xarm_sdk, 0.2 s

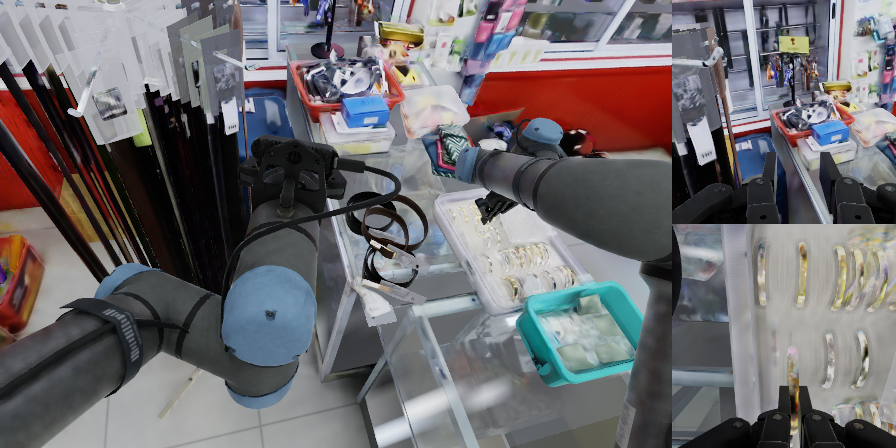R 628 -673 148, 0 0 -100, 1 -100 0, 7. L 502 -103 575, 93 -27 -25, -29 -96 -5, 31. Camera 81 -5 972, 57 -24 -79, -24 -96 12
right.set_servo_cartesian([627.6, -673.3, 147.9, -179.8, 0.1, 0.6])
right.set_gripper_position(64)
left.set_servo_cartesian([502.1, -102.7, 574.9, -168.8, -75.5, -27.6])
left.set_gripper_position(303)

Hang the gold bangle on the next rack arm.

right.set_servo_cartesian([627.5, -673.3, 147.8, -179.8, 0.1, 0.6])
right.set_gripper_position(0)
left.set_servo_cartesian([470.8, -158.7, 540.7, -175.3, -78.4, -22.2])
left.set_gripper_position(310)
